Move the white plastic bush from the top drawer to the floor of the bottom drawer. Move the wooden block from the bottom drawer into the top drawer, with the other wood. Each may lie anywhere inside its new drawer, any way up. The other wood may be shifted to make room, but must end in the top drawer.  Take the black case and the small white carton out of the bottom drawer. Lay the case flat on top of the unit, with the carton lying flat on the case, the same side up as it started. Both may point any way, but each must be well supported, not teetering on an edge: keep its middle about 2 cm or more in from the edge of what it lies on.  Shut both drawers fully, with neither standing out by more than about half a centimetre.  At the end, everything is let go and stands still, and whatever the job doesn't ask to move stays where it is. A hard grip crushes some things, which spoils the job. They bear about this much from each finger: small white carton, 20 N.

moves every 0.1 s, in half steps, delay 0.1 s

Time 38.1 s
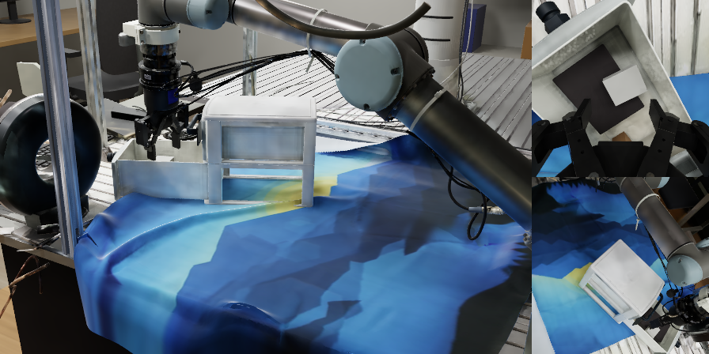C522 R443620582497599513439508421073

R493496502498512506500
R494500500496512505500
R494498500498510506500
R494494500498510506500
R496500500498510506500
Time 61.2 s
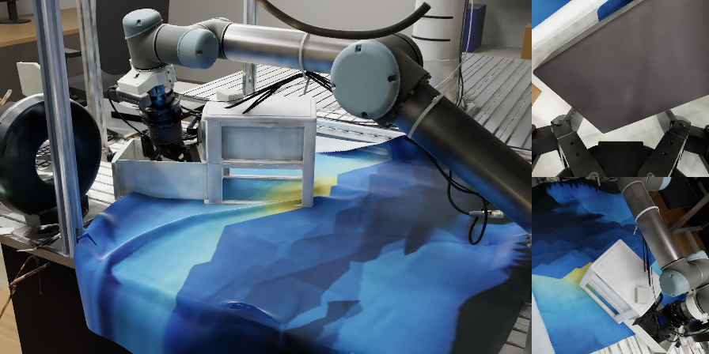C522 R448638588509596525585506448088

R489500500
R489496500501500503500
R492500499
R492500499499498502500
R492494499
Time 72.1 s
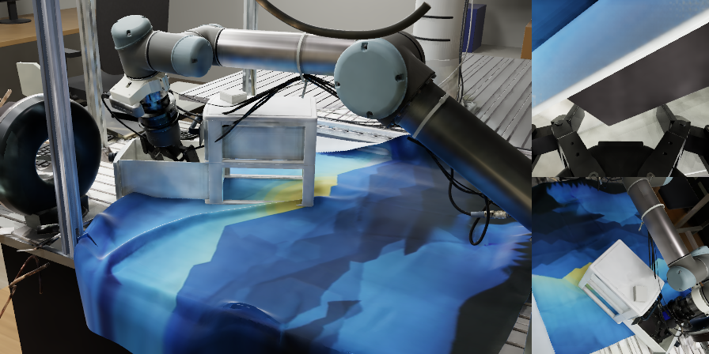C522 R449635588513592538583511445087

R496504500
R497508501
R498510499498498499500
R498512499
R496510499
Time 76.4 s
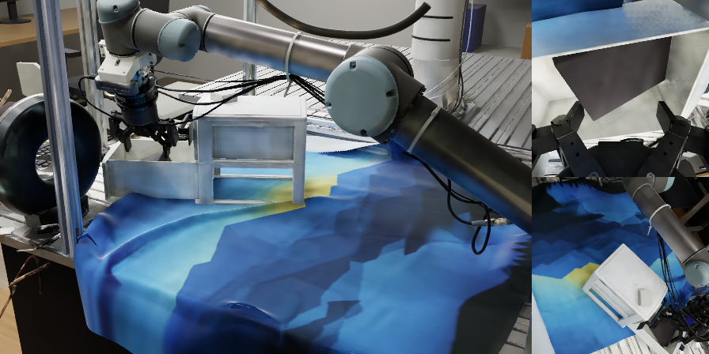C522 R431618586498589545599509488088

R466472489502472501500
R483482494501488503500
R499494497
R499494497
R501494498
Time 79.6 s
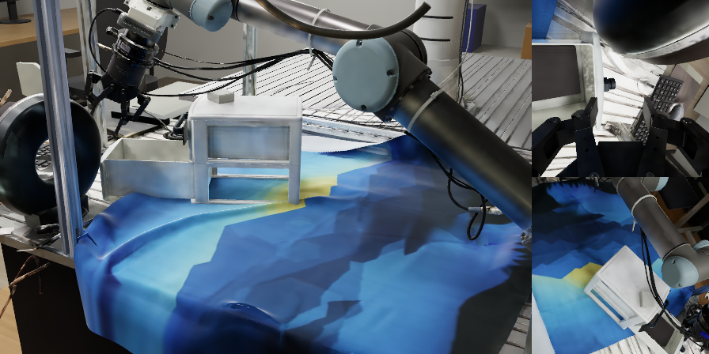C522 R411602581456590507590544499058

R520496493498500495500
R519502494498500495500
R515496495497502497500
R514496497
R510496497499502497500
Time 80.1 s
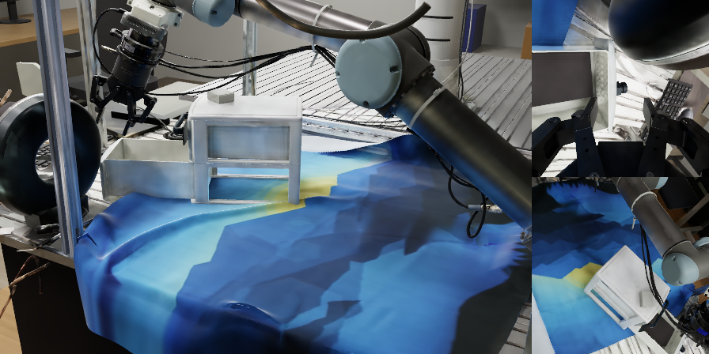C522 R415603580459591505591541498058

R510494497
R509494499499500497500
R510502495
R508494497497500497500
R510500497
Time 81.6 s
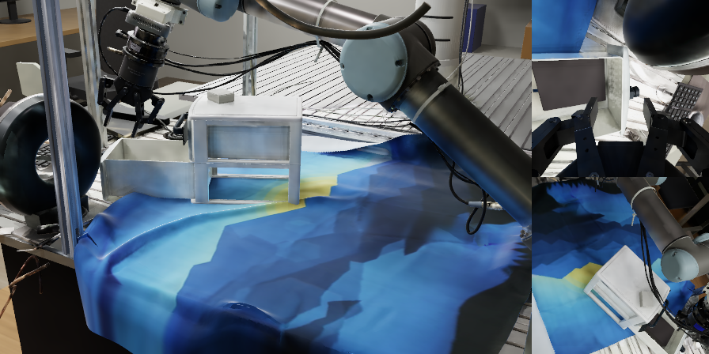C522 R420603578463593502593537496058

R506502496499500497500
R505496498
R504494500
hold
R502494501
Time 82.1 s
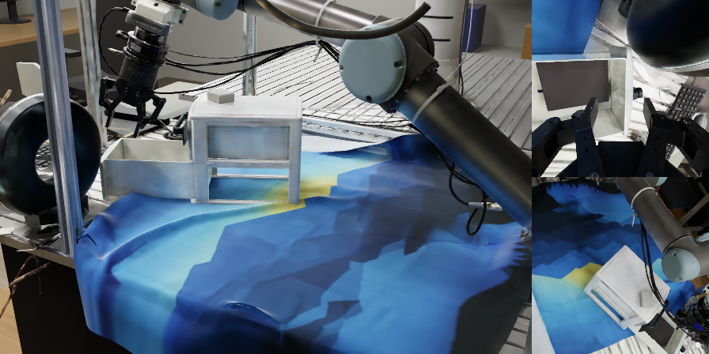C522 R421604577465594502593535496058

R499494502
R499494502
R499496502
hold
hold
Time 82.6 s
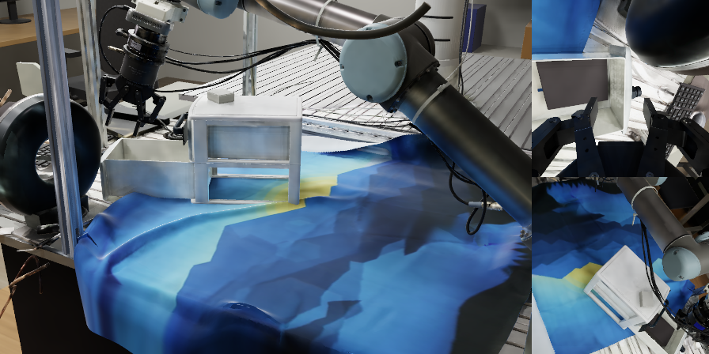C522 R420603577464593502593536496058

R505508508501508498529
R509514516504516495529
R515518529509528493529
R516516532511534494516
R518522537512538492500
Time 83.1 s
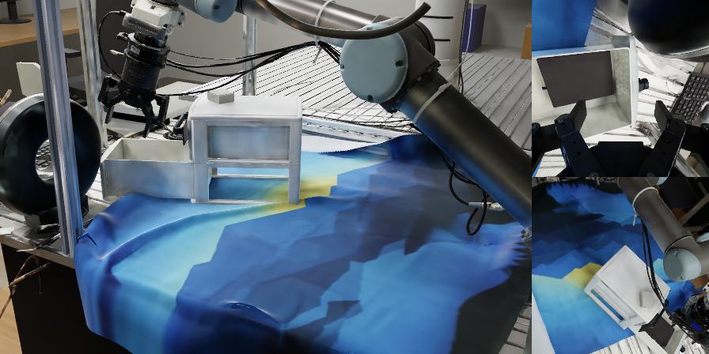C522 R423607582469594511593532484088

R518520537514538492500
R518522537514536490500
R519528535512536492500
R519522529509532493500
R523520524509526493500
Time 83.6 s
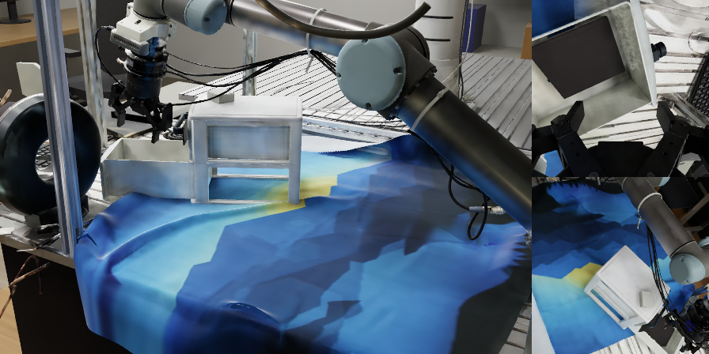C522 R427612590481594528587529460088

R527512513505514493500
R531508503502506494500
R531502497
R528494500
R525494501
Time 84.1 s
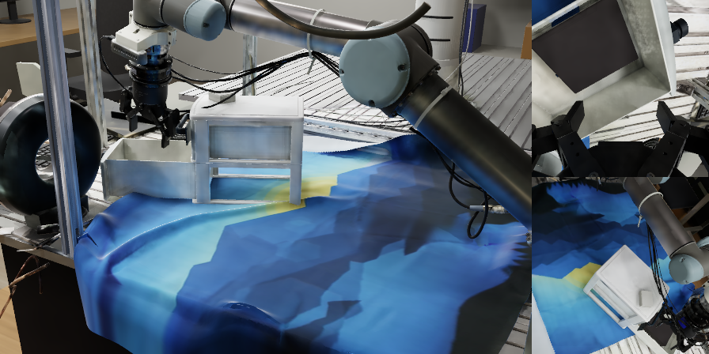C522 R434614592486594531585527455088

R526496499
R526494499
R526494499
R517496500
R508496501
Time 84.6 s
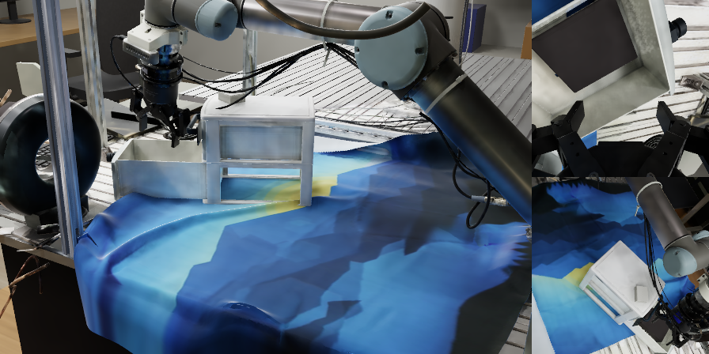C522 R439614591486594531585527455088

R501496503
R499496502
hold
hold
hold
hold
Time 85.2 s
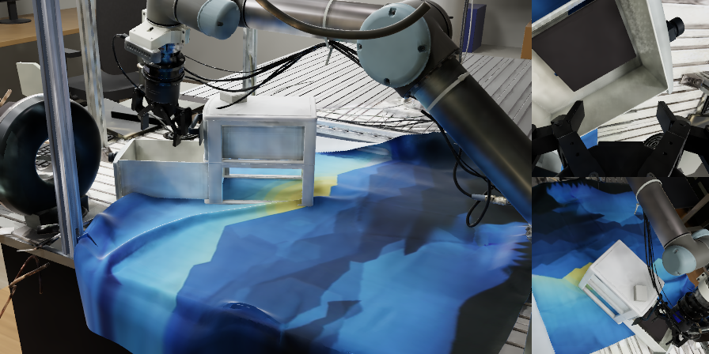C522 R439613591487594531585527455087

R501504496506504496500
R501504492512510492500
R503508486520518486500
R504508484523522483500
R513516483524524481500
R516518485523524483500
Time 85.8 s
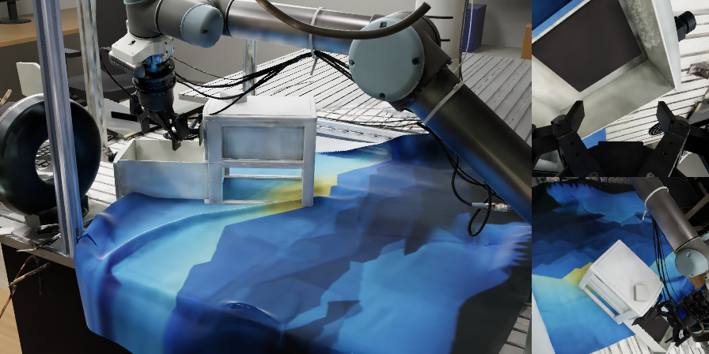C522 R441615589501589545581525448088

R515516489517516489500
R514516492512512490500
R515520495509510488500
R515520495509510488500
R513522499504504491500
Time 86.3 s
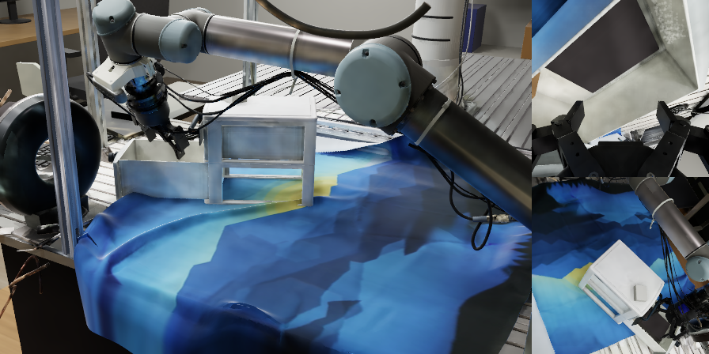C522 R445620588516583554577523441088

R514524503498500493500
R513526505496500494500
R516526504493500495500
R517524500493498495500
R513516501494498498500
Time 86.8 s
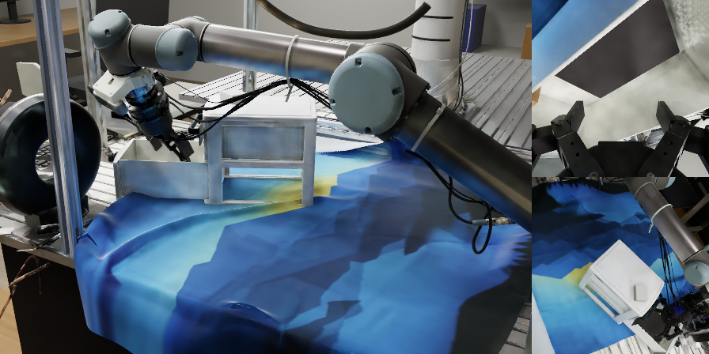C522 R448625588519584551579518441088

R506510500496496500500
R504512500495496502500
R504512500495494502500
R502510501495496502500
R498510499495494502500
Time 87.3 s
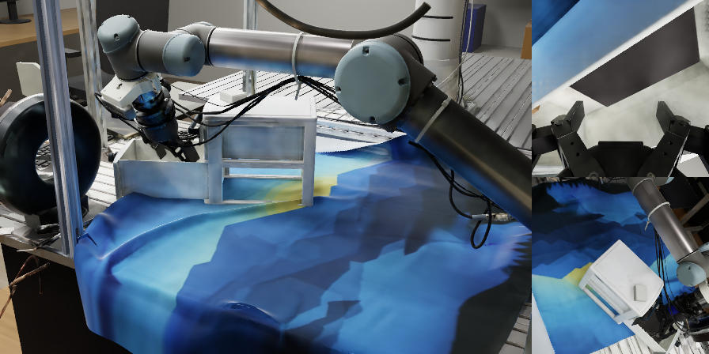C522 R450629588517586548581516443088

R498512499494496504500
R500510500495496502500
R499508502497496503500
R498506499
R498508499
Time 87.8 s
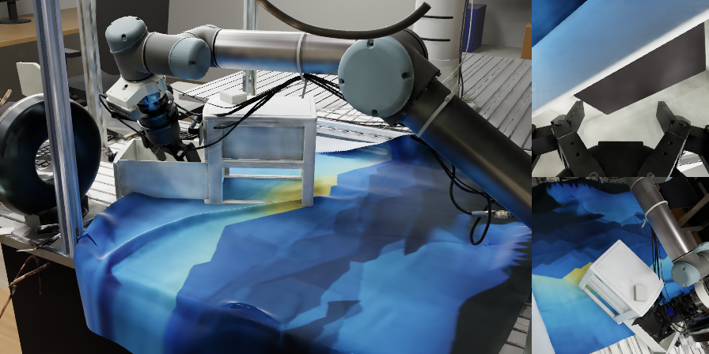C522 R450632588514588546582515445087

R496504500499498502500
R497506501
R498506499
R498500499499498502500
R498500499
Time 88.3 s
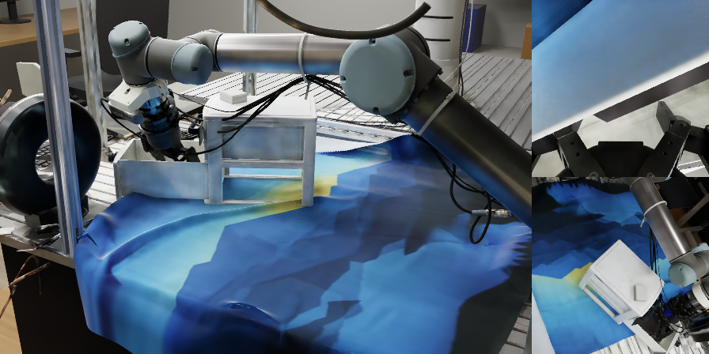C522 R449634588513588546583516446087

R498502499
R497502501
R497502501499498502500
R498504499
R500504500
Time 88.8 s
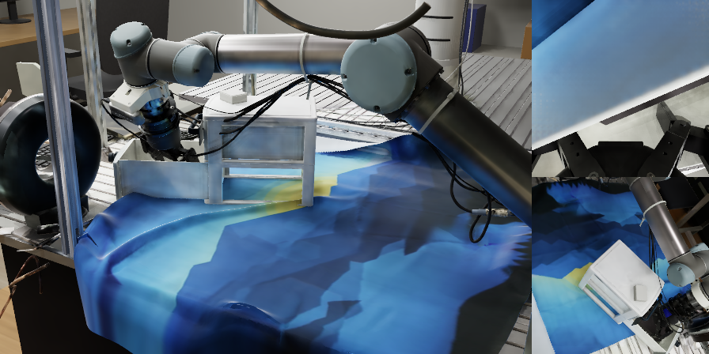C522 R449635588512588545583516447087

R498500499
R498502499500498500500
R498502499
R497502501
R497504501499498502500
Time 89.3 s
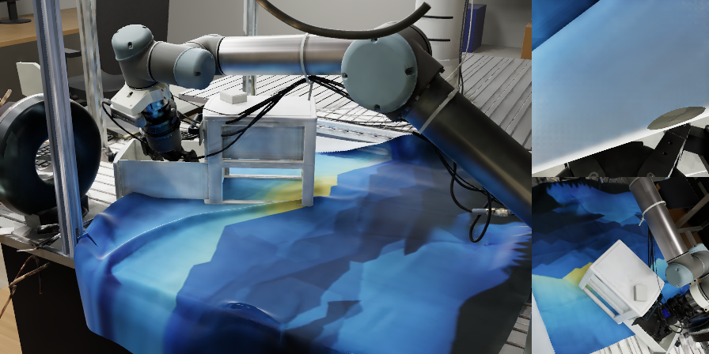C522 R449636589512588545584516448087

hold
hold
R498494499
R498494499
R500496500
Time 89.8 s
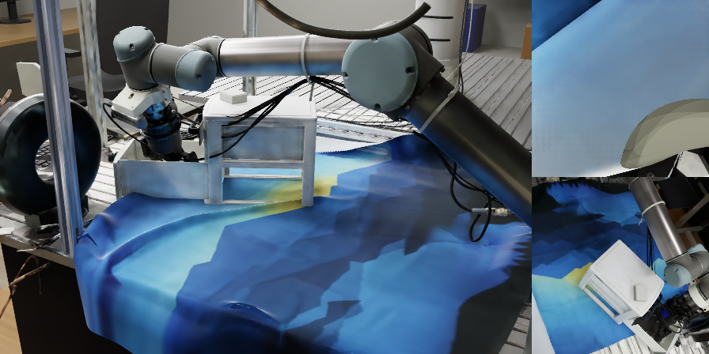C522 R449636589511589545584516448087

hold
hold
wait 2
R496500499
R492500499
R489500500
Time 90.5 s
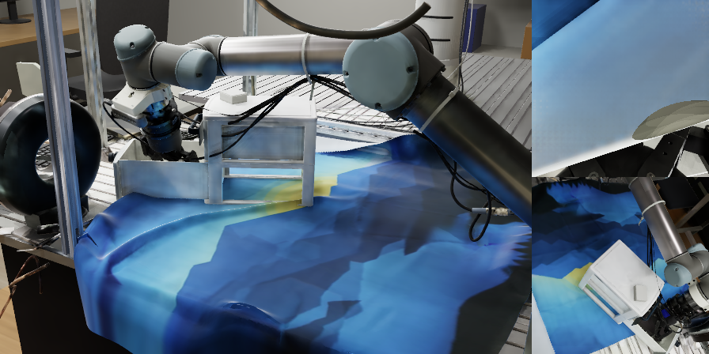C522 R448635589510589545584516448087

R490506498
R492506499
R492506499
R494506498
R494506498
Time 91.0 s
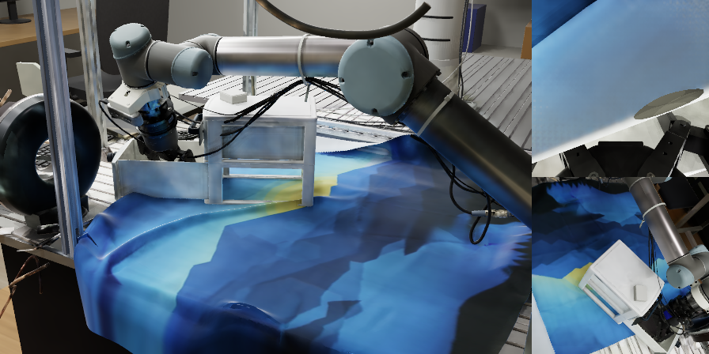C522 R446635589510589545584516448087

R494506498
R494506500
R494506498
R494504498
R494504498
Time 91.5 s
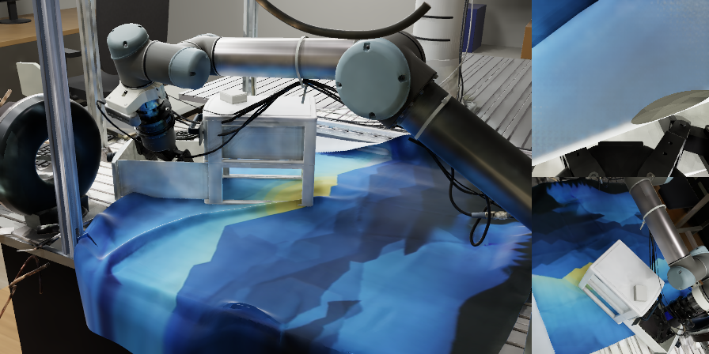C522 R445635589510589545584516448087

R494506500
R494506500
R494506498
R494504498
R496506499
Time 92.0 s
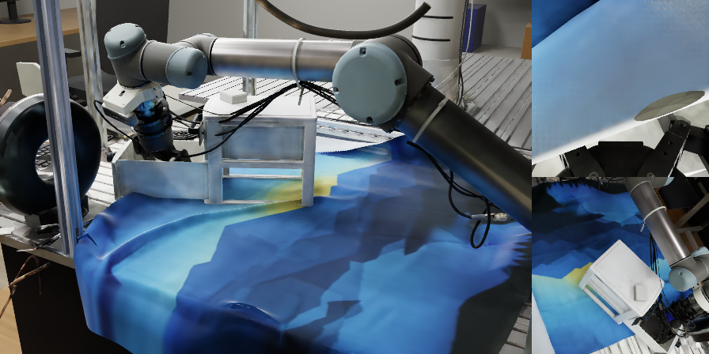C522 R444635589510589545584516448087

R498506499
R499506497
R499506497
R500506500
R500504500
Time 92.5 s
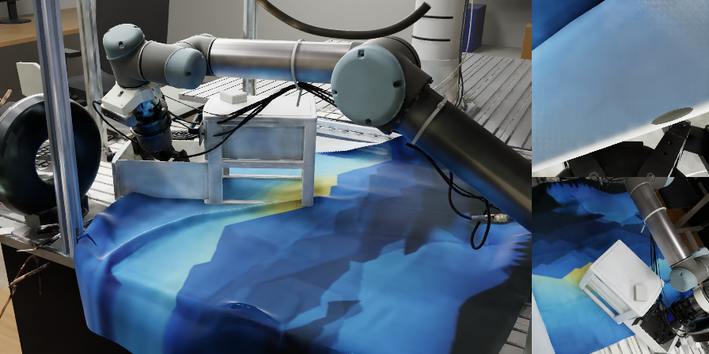C522 R443636589510589545584516448087

hold
hold
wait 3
R498500499
hold
hold
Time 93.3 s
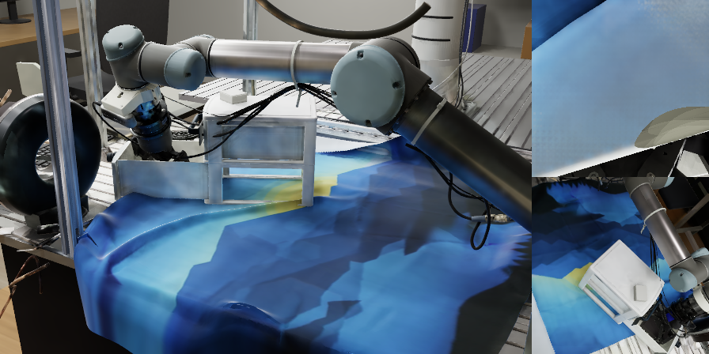C522 R443636589511589545584516448088

hold
hold
R494478500
R492458499503500499500
R480430501508502501500
R474420501511502504500
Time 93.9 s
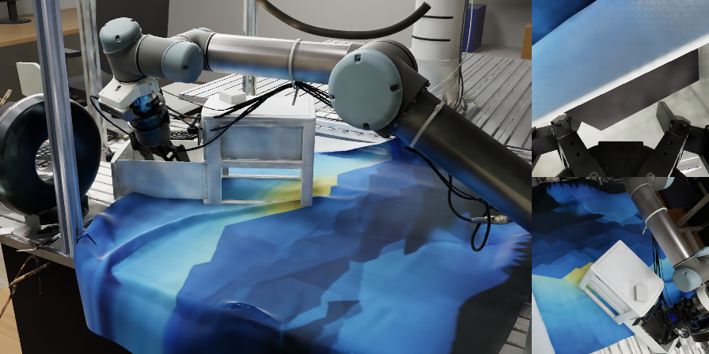C522 R441628589511587547584517448088

R455414500511498511500
R447420499509492516500
R428424498501486526500
R420424497494482534500
R417436498485480535500
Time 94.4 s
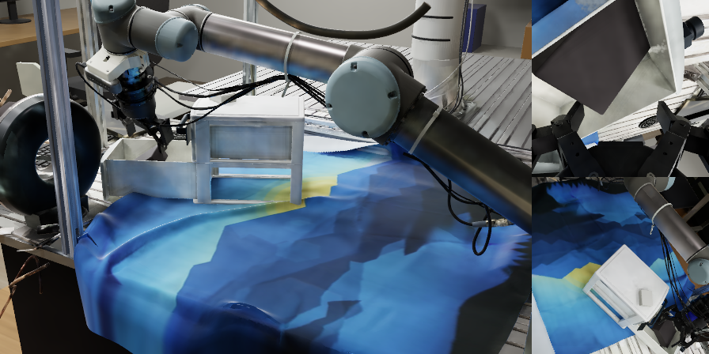C522 R427610589491587549583533456088

R427454500482480530500
R418474501479476533500
R408482499478474536500
R438490500486482525500
R475498499495494509500
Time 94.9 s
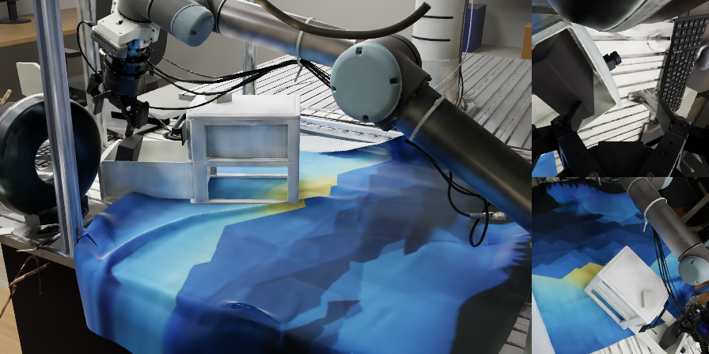C522 R410604589464587533580547464088

hold
hold
R502504501
R502504501
R502504501
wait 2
R494494498499494504500
R489484494497490507500
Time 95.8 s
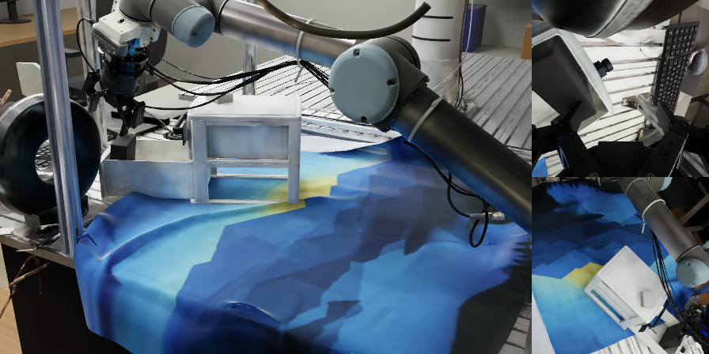C522 R409604589464587533580547464088

R499482487494482504471
R511482483492478499471
R517486483493478497471
R516492485493480497487
R516496485495482496500
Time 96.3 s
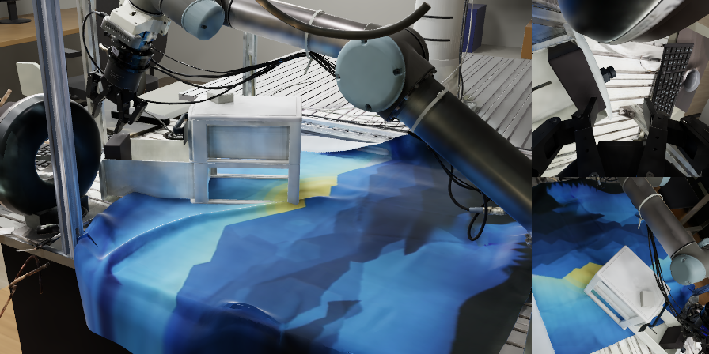C522 R411602585459588522585546474058

R516498487493484495500
R515494489495486496500
R512496490494488498500
R512502490497488497500
R512496492496488499500
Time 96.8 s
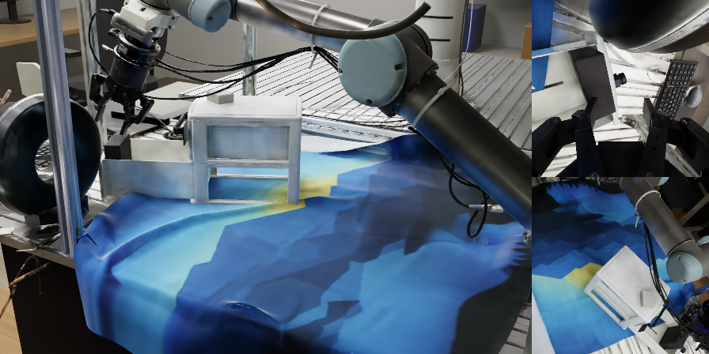C522 R414603582460591514589542482058

R512496492497490497500
R509494493496492499500
R507496492496492499500
R507502494496492499500
R508498497499492497500
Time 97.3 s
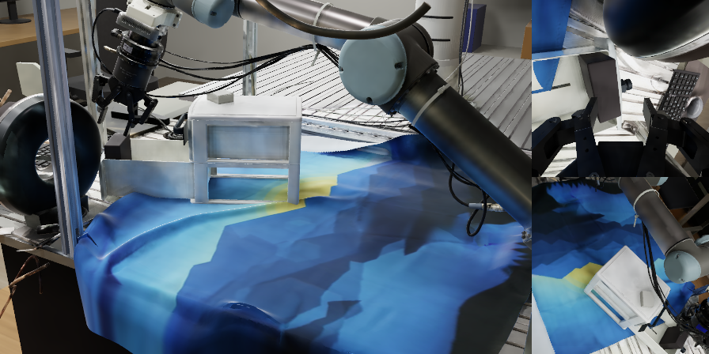C522 R416603580461592508591540488058

R506500496
R506502496498494499500
R503500497
R503494497498496499500
R505494498498496499500
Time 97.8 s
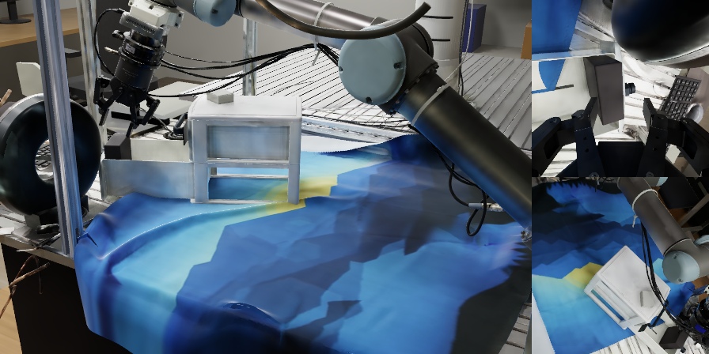C522 R417603579461592506592539491058

R505498498
R506502496498496499500
R505496498498496499500
R504494495498494499500
R503496497
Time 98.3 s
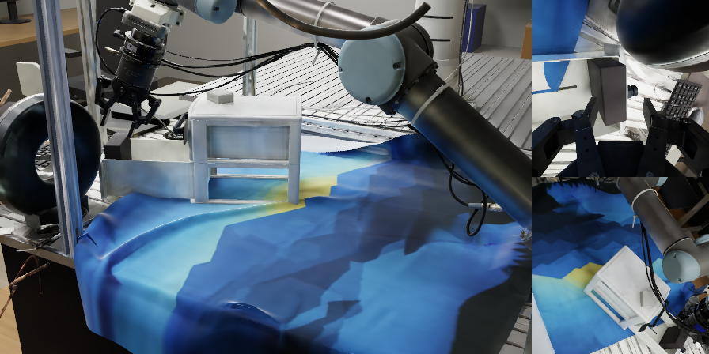C522 R418603578462592503592538494058

R505502498499496497500
R505500498
R503496499
hold
R500494500
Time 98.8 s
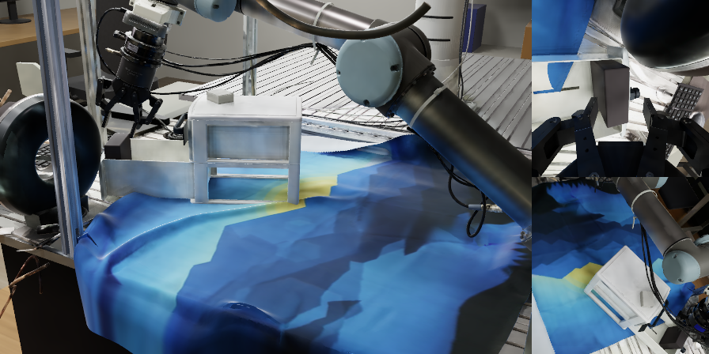C522 R418604577463593502593537495058

R500494500
R500494500
R500494500
hold
hold
hold
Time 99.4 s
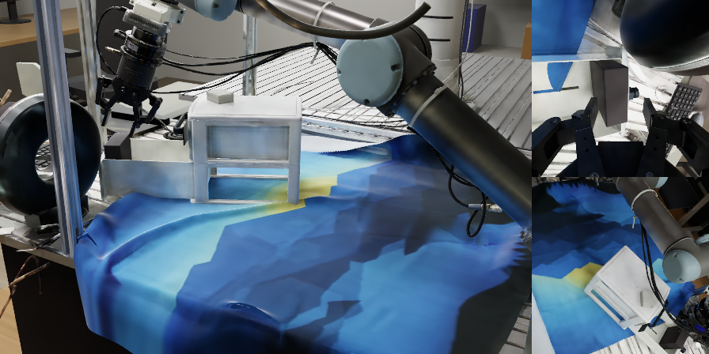C522 R418604577463593502593537495058

hold
R499512502
R499524502499498497500
R499532502
R498534499
R500538500499502497500
R500526500
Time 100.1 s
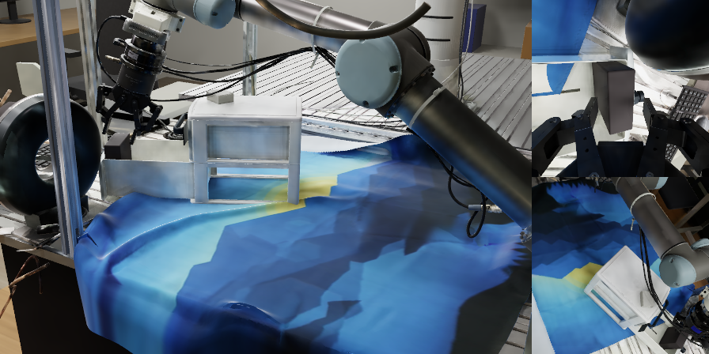C522 R418609578464593501593536496058

R502524501501500496500
R501528498
R501520498
R505516498499500497500
R511506498500500496500
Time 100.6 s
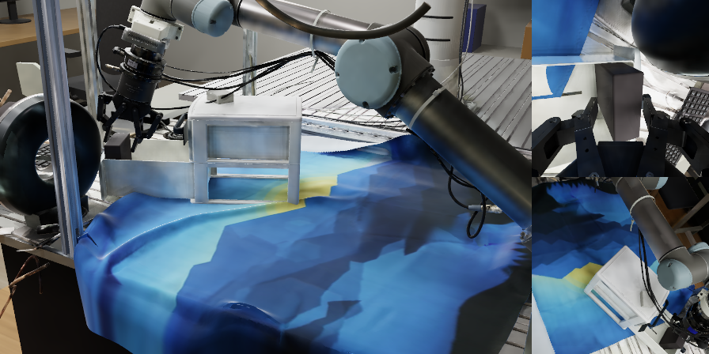C522 R419614578466594501594534496058

R513498499
R515504501500500496500
R513502499
R511500500500500496500
R508504501
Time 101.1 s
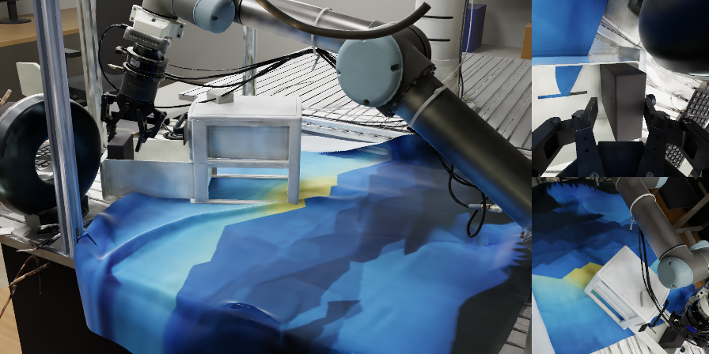C522 R422613577468595501595532495058

R506500502
R507506498501500496500
R507504498
R506500500
R505506498
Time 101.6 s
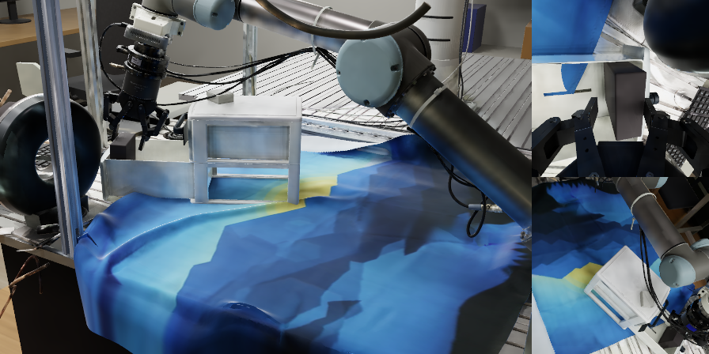C522 R423613578470595502595530495058

R504500500499500497500
R506500500
R506502500
R506508500
R504500501
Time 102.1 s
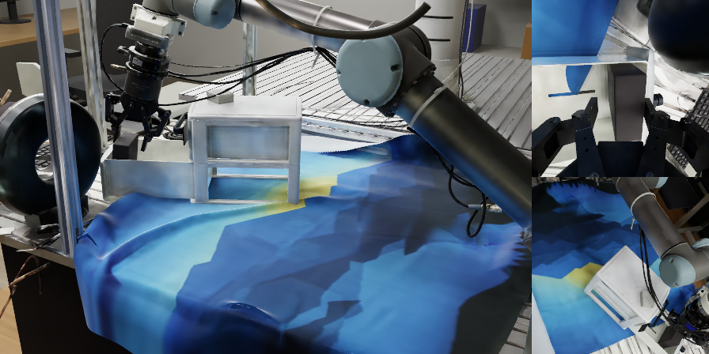C522 R424612577471596501596529495058

R506498502501500498500
R506498500
R506500500
R505508498
R502502501501500498460
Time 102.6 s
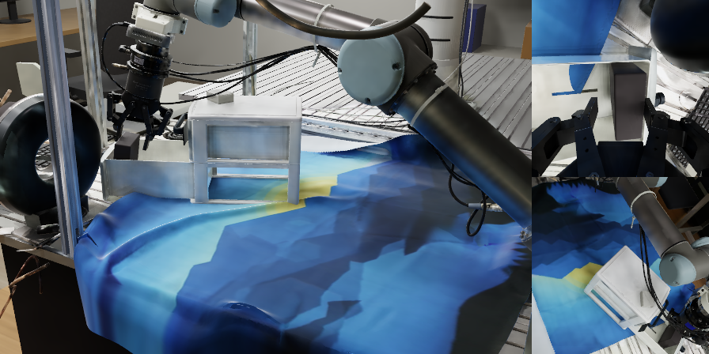C522 R425612577472596501596528495058

R500500500501500498460
R500502500501500498460
R499508497498498499460
R501506498498498499465
R498502499500500500465
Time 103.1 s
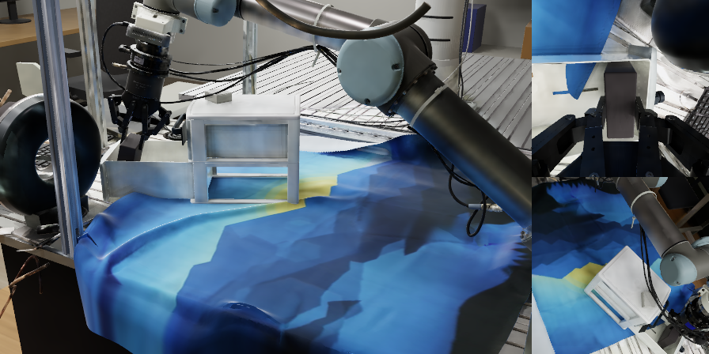C522 R425612577472596501596528496036

R502506501501500498465
R500500500
R500500500
hold
hold
